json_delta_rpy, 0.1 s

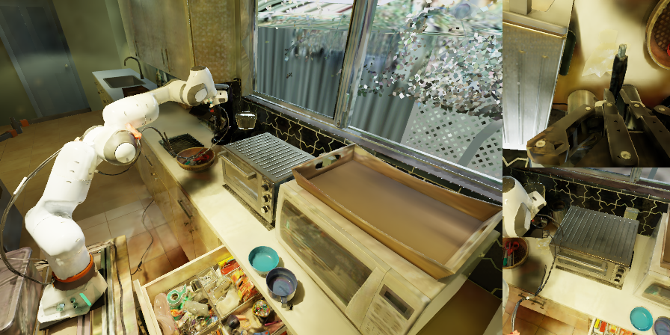R 723 347 314, 30 16 -94, -40 92 3, 11. Camera 301 -810 822, 40 76 -52, 89 -46 0

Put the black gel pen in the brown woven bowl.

{"arm": {"position": {"x": -9.0, "y": 21.8, "z": -15.3}, "rotation": {"roll": 0.0, "pitch": 0.0, "yaw": 1.7}, "grip": 0.00}}
